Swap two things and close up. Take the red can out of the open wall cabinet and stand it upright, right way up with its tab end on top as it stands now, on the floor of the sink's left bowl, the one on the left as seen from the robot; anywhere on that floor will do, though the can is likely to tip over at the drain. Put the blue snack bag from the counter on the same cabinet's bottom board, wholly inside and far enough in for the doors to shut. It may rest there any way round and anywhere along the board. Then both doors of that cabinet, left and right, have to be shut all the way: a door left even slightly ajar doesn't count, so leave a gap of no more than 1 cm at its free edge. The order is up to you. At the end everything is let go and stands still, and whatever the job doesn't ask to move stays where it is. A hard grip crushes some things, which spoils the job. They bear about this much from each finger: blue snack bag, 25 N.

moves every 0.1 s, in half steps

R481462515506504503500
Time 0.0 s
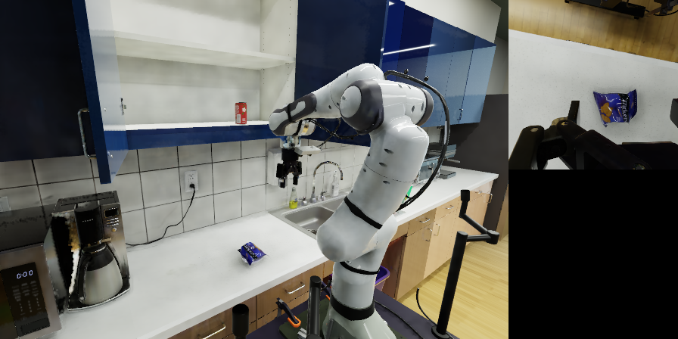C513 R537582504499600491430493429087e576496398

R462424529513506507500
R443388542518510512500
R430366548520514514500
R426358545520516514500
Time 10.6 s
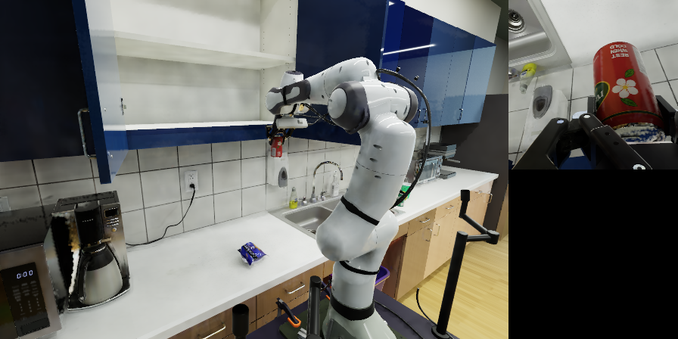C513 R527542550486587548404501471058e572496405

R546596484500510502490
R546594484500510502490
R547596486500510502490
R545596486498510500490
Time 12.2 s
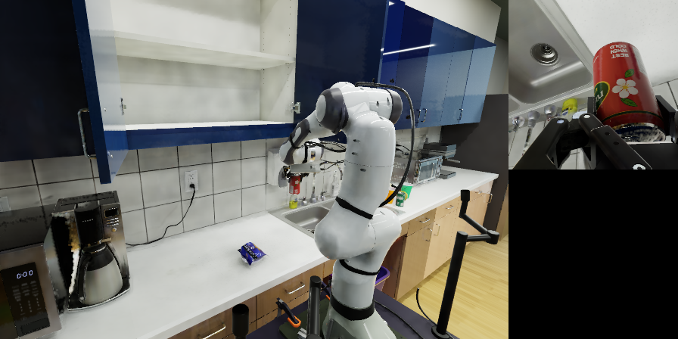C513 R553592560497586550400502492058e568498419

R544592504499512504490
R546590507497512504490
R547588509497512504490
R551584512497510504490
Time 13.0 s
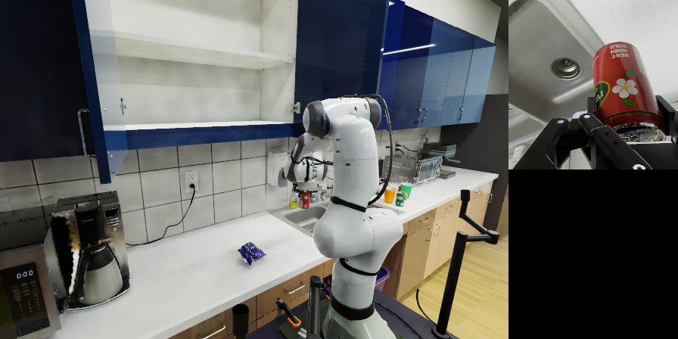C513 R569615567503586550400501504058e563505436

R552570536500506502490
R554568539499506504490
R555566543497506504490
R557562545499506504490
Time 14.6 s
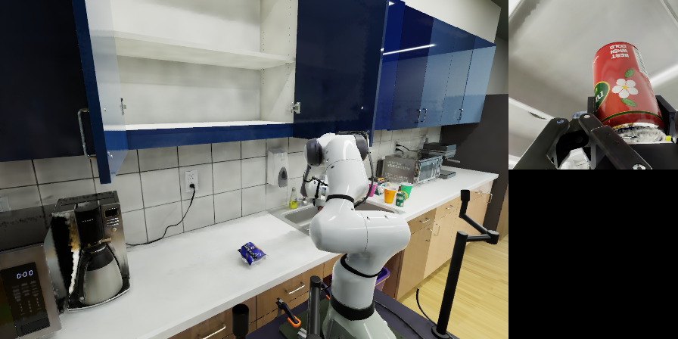C513 R605647596513585551402503519058e573536470

R533590533494502509490
R527594528496502509490
R520598522496500509490
R515598515497500507490
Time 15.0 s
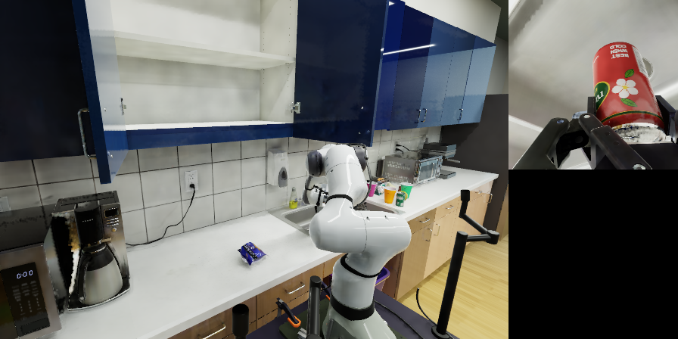C513 R609660600513586549402503520058e576547475

R510600512499500508490
R506598509499500508490
R504598509501500506490
R506596509503500507490
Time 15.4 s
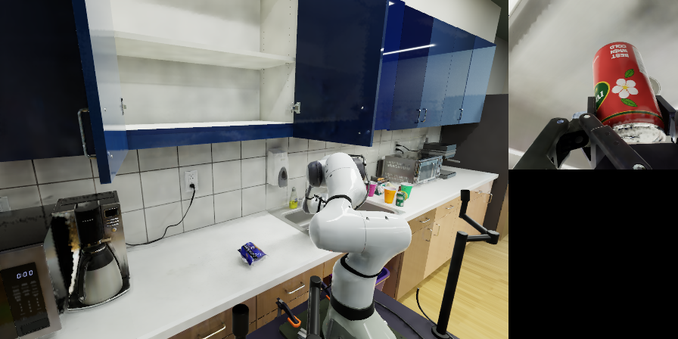C513 R610675601512587548402503520058e577558479

R507568507503500507490
R507562507503500507490
R509552508503500507490
R507548505503500507490
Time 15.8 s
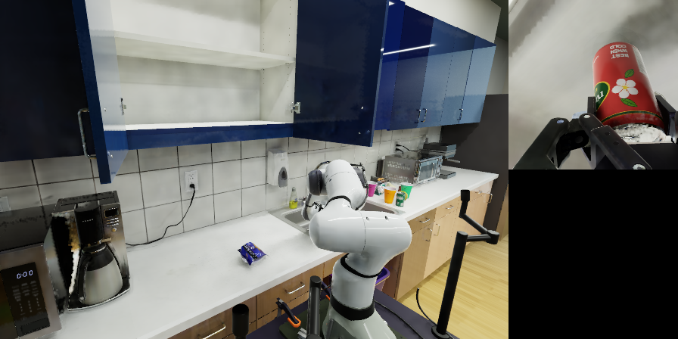C513 R610685602512587548402502520058e579567480

R506544503503502507490
R506540503503502505490
R504534501
R504522501501502506490
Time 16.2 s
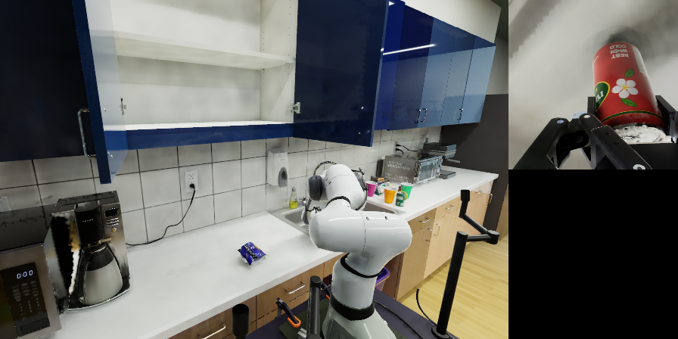C513 R611690602512587548402503520058e579573481

R504518499501502506490
R504516499501502506490
R505518497501502506490
R507522497501502506490
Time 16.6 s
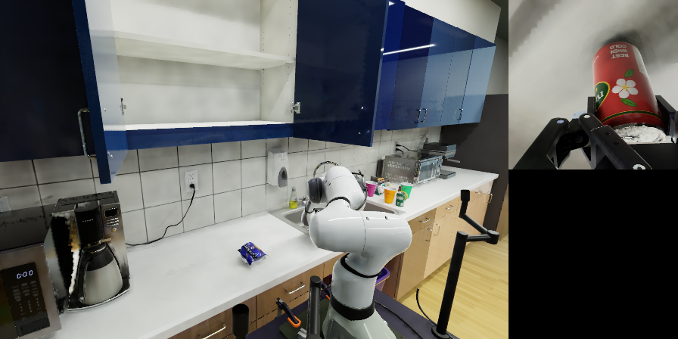C513 R610692602512587549402503519058e579575481

R507522495501502506490
R507516495501502506490
R507510495501502506490
R505506495501502506490
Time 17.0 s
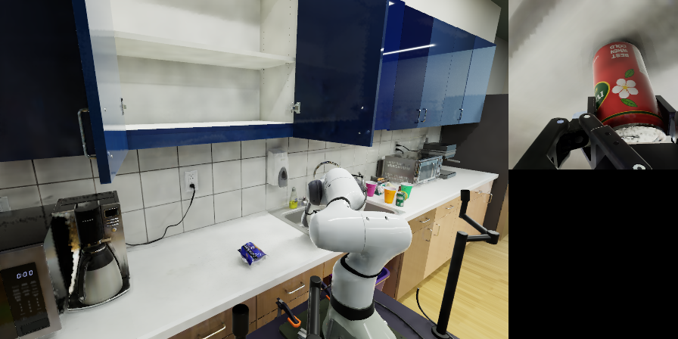C513 R611694603512586549402503519058e579577481

R505506495501502506490
R503506494499502506490
R503506494
R501506494
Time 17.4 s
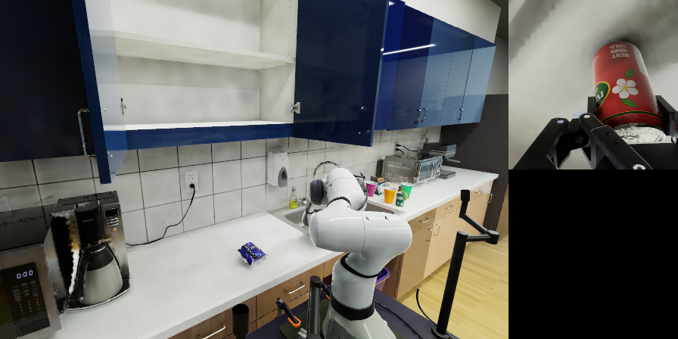C513 R611694603510586549402500520058e581577481

R497506493
R497506493
R497506493
R497506493
R497506493
R497506493
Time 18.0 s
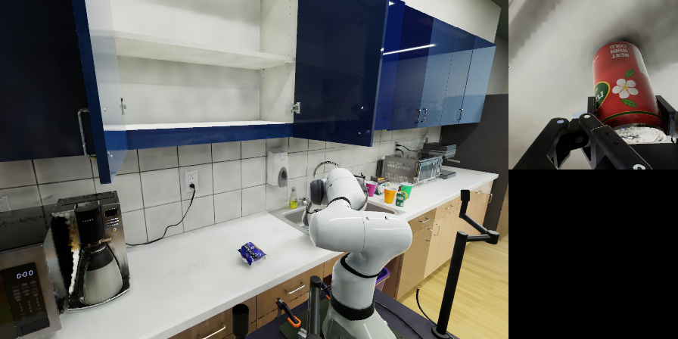C513 R612694603510586549402500520058e581578481

R497506493498500502529
R497506493498500502529
R497506493498500502529
R498500498500500500522
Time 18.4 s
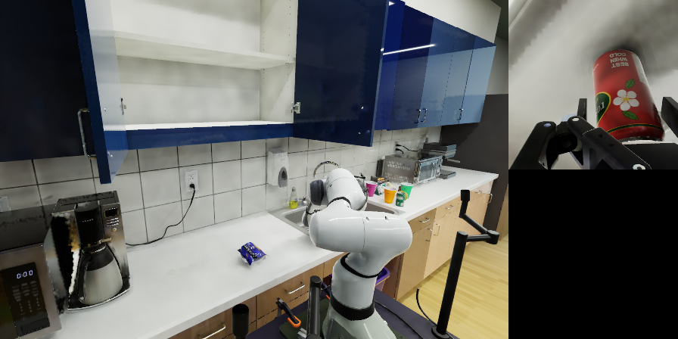C513 R611696601510587548402500520078e581578481

R502492502500500500513
R501488504
R501488504
R501488504
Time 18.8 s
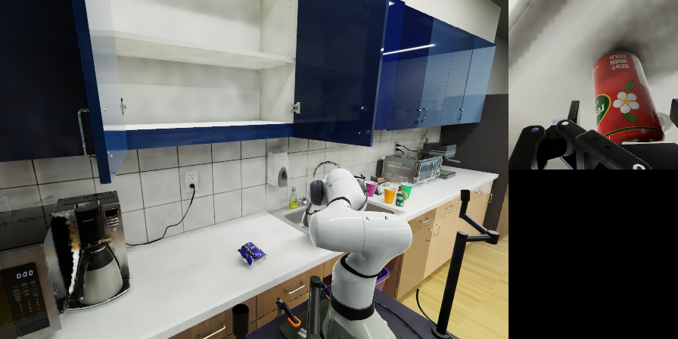C513 R611696601510587548402500520087e581578481

R501490504
R502492502
hold
hold
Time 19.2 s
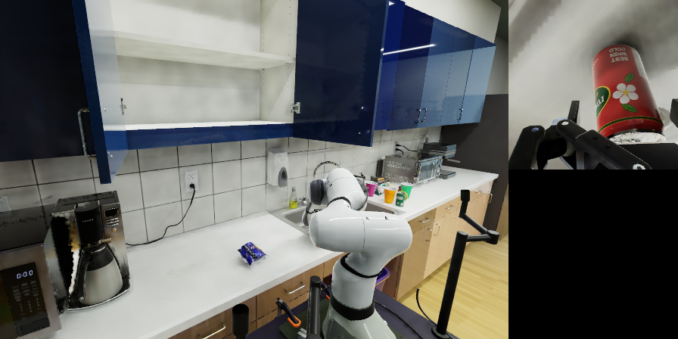C513 R611694602510587549402500520087e581577481

R501502496
R497478483
R493452470
R486422457
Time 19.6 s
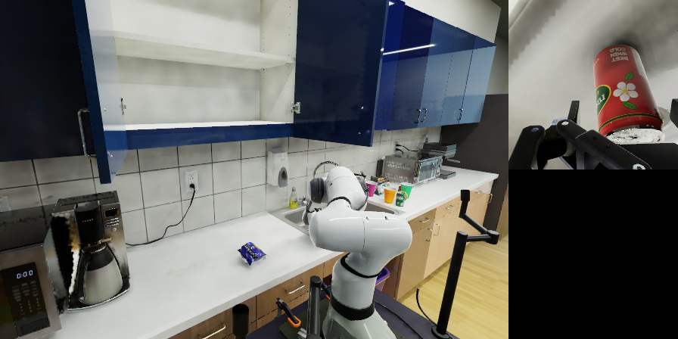C513 R611692601510587548402500520087e581574480

R479396449
R466372443
R457358437
R438360427498504500500
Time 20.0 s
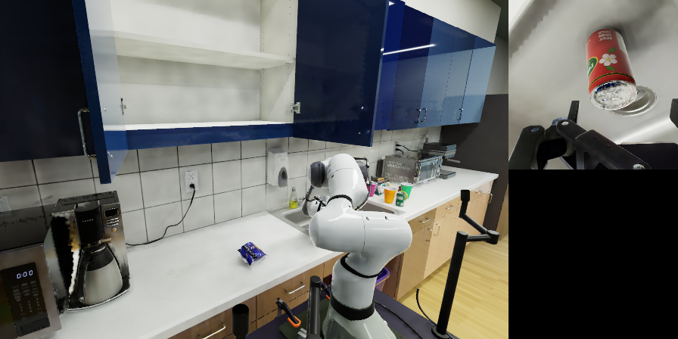C513 R607676598508587548402499520087e578556478

R424370419495508503500
R422398414493512503500
R426424415491516504500
R430446418491518506500
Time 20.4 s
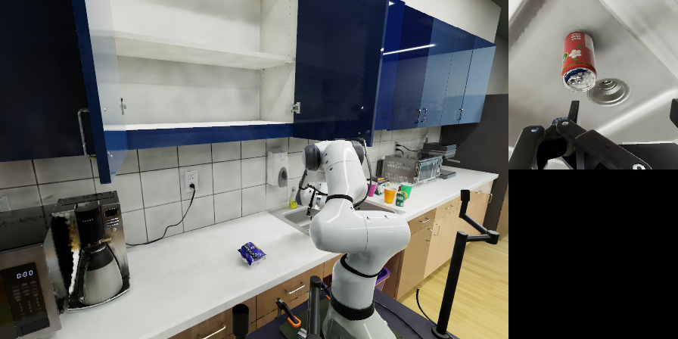C513 R595660590508588546402497522087e570539471

R435458425490520508500
R434464429490520510500
R435466433490520510500
R433468435490520508500
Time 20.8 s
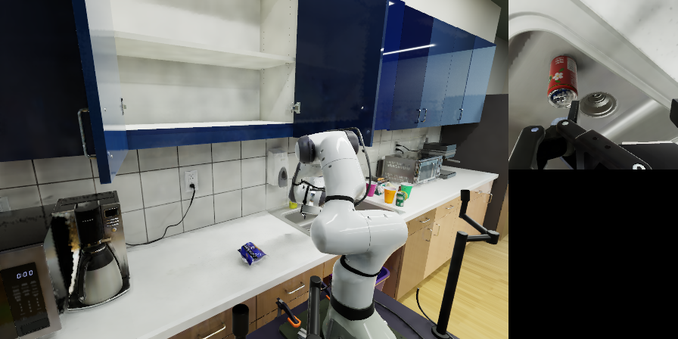C513 R584656581506591541404494528087e563531466

R433470435490520508500
R431474434492520509500
R431476436492520509500
R433480436492518509500
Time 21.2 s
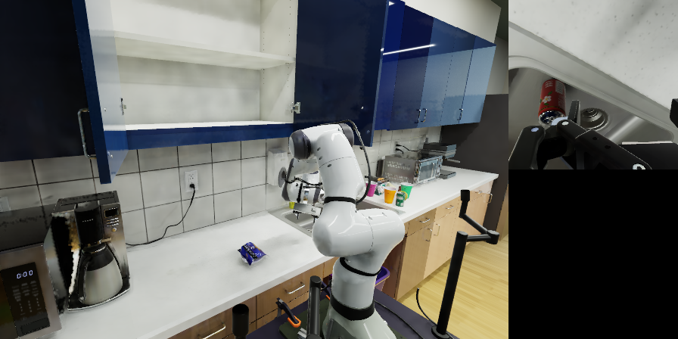C513 R572654573504593536407491534087e556525461

R433480436492518509500
R432482438492518509500
R432482438495518507500
R432484438495518507500
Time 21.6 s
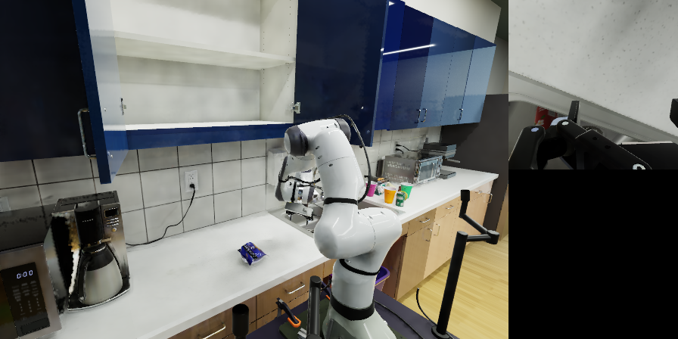C513 R562653565503595532409489539087e552521456

R432486438495518507500
R432488440495518507500
R434486441495518507500
R433486443494518509500
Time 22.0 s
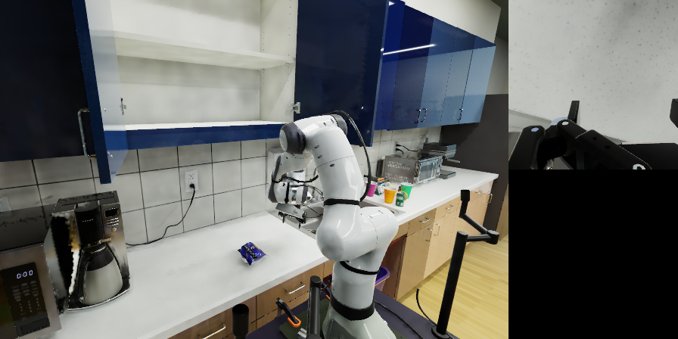C513 R550653556501596528411488544087e547518451

R433486443494518509500
R433486443494518509500
R433486445495518507500
R433486445495520507500
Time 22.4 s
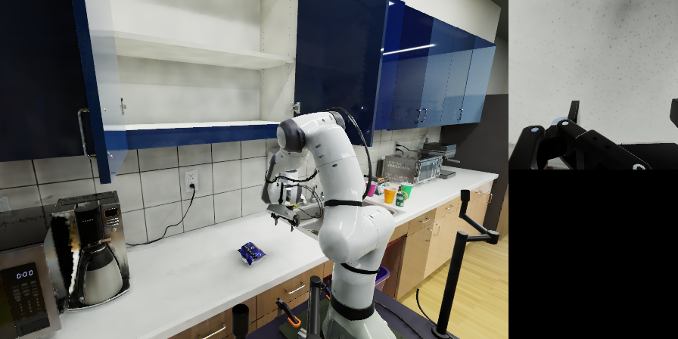C513 R538653547498597524415486550087e544515446

R431486446495520507500
R431486446495518507500
R433486447495518507500
R435486447494518509500
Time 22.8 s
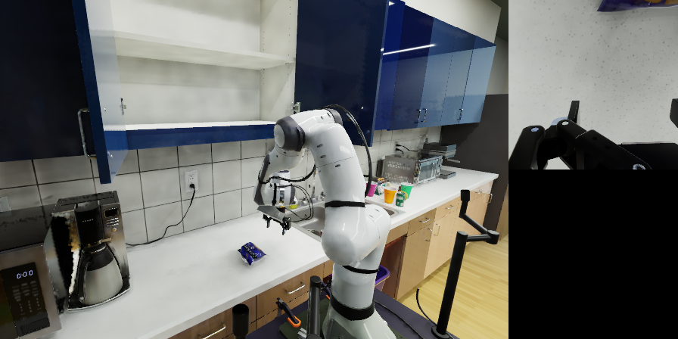C513 R526653538496598520418485555087e541513441

R434486449494518509500
R432486449496518509500
R430486448496518509500
R428486448494518509500
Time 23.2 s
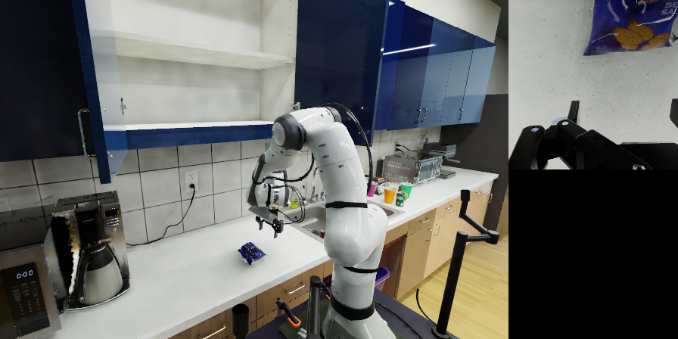C513 R516653530493598517422484560087e539511437

R426486448494518509500
R447486466497516507500
R453488469497516506500
R457488471497516506500
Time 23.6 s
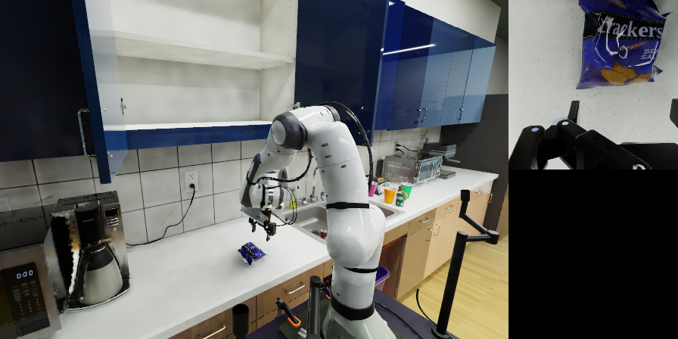C513 R507652523491599514425484564087e538510434

R457490471497514506500
R467490480499512506500
R471490482499512506500
R474488487499512504500
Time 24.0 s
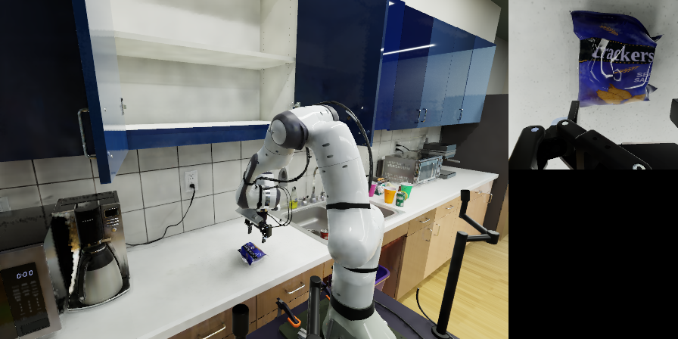C513 R502652519490599512427484566087e537510433

R476488489499512504500
R476488489499510504500
R478490490501510504500
R479490490501510504500
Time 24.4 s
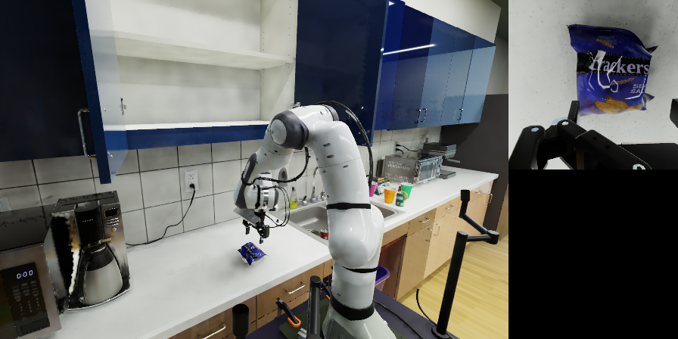C513 R499652517489599511428484567087e537510432

R479490490501510504500
R479488492501510504500
R484488497501510504500
R490488500502510502500
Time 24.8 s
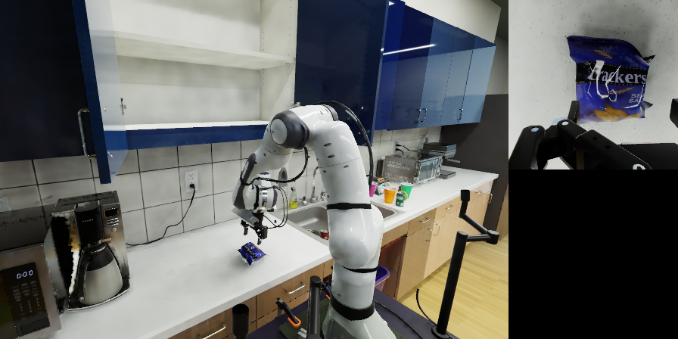C513 R497652516488599511429484568087e536510431

R493490503502510502500
R495490503502508502500
R495490503502508502500
R495490503502508502500
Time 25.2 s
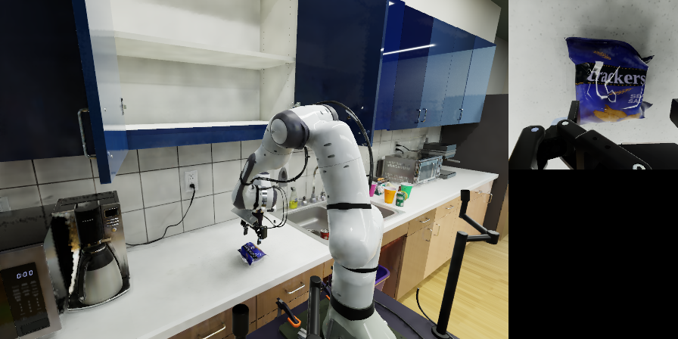C513 R497652516488599511429484569087e537510431

R495490503502506502500
R497494504
R500496502
hold
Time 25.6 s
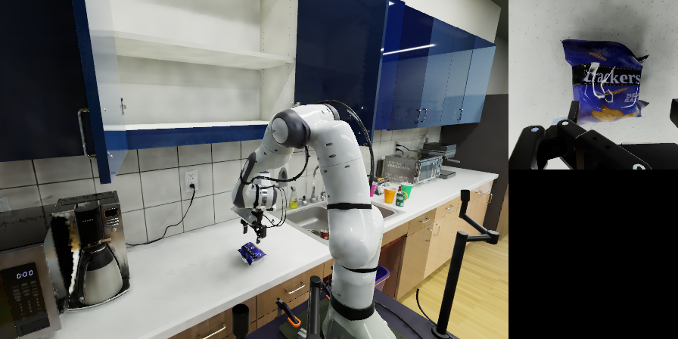C513 R496651516487599511431483571087e537509431

hold
hold
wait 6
R498520500
R494540497500498498500
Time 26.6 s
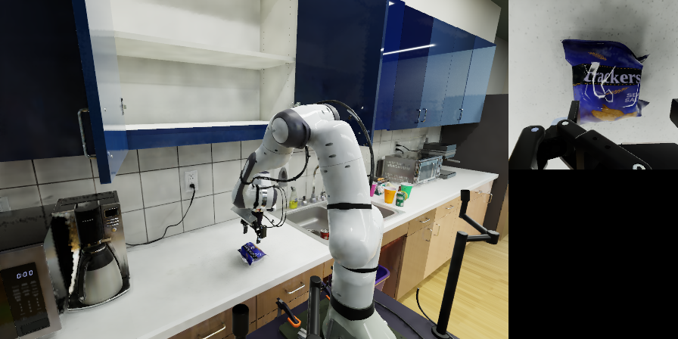C513 R496651516487598512432483571087e537509431

R493558497
R494570501
R497578506
R500578510
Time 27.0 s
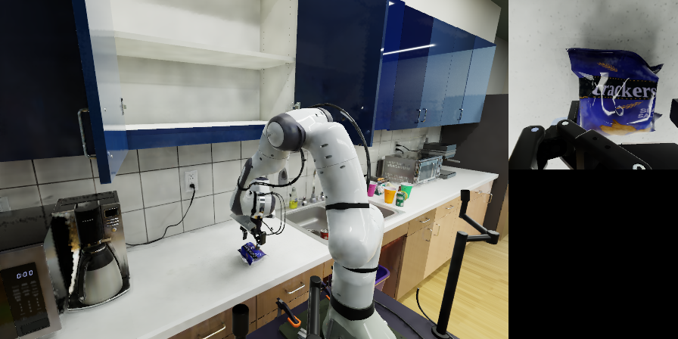C513 R496659513488599512432483571087e533512433

R497574516
R492572519
R490564521
R490562519
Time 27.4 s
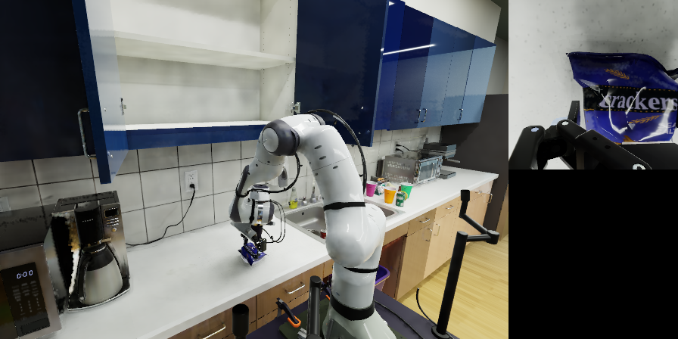C513 R497667513489599512432484571087e530517438

R490546519
R491532517
R489520516500496502490
R489514514500496502490
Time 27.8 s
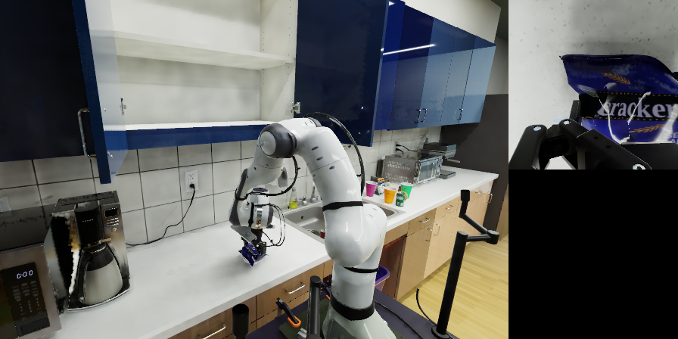C513 R497670514489599512432484571081e529519440

R489512514499496504492
R490514512
R494514511
R496512509
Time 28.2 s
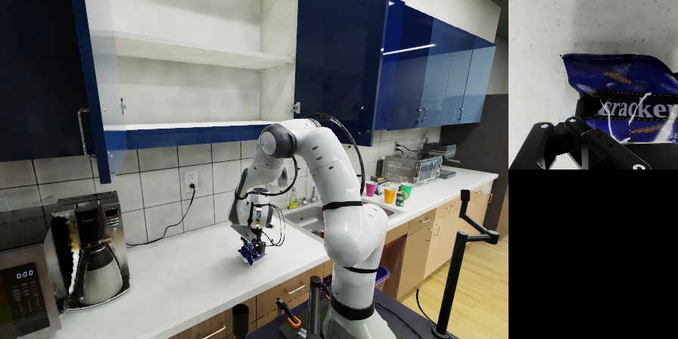C513 R496671515487598512431483570077e529520441

R497510504
R498508500
R498504498
hold
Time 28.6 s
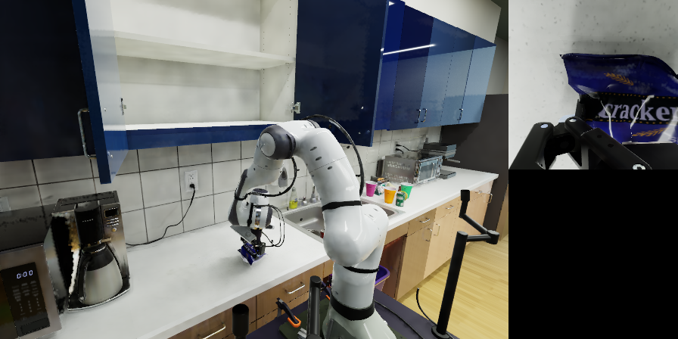C513 R495672516487598512431483570077e529521442

R501484496
R501468496
R503444493
R506422489
R510396479
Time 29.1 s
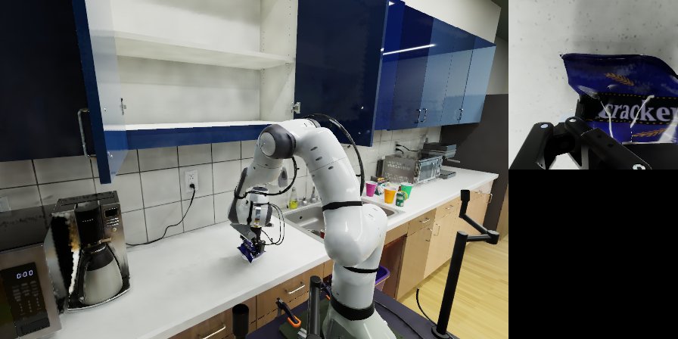C513 R495668518487598513430481569077e529519440

R517378464
R520400459
R520428457494502499500
R520458459494502499500
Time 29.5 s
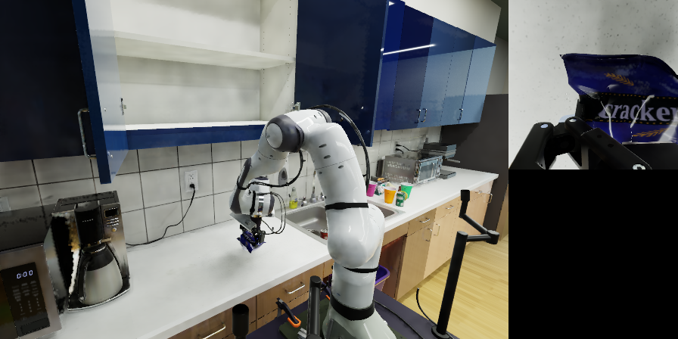C513 R495657517486598514430480568077e533513434

R521478465494502497500
R518486469494504497500
R517486473494504497500
R512484478
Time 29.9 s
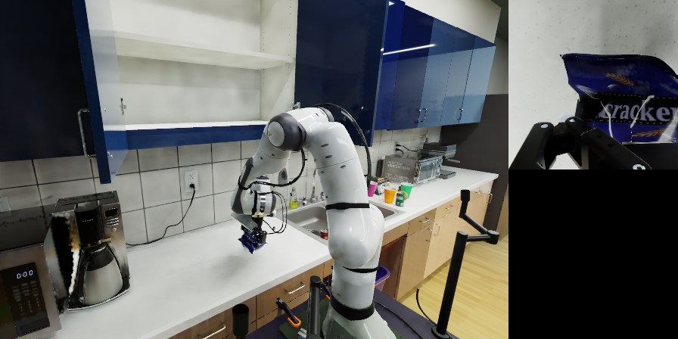C513 R496656514488598513430482569077e535511432

R507482485
R501486492
R501492496
hold
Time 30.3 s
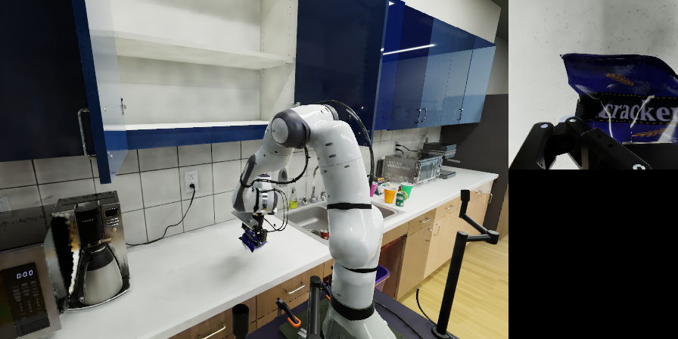C513 R497654512487599512431483570077e537509430

R500504502
R499506504
R497506506
R497506506
R497506506
R497506506
R499506506
R497504506
